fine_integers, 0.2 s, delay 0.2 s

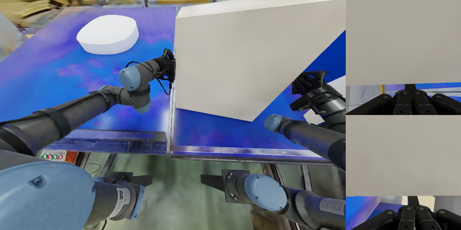R 458 -539 394, 99 16 -2, 0 13 99, 0. L 593 -8 377, 77 -55 -33, -35 7 -93, 0. Camera 70 1 749, 47 2 -88, -1 -100 -3
45849,-53857,39430,10375,13891,12260,0,59261,-782,37664,-11713,19150,-14639,0

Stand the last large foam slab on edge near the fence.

44385,-56098,39744,11205,14159,11910,2,59125,-4113,37949,-11375,19328,-14949,10
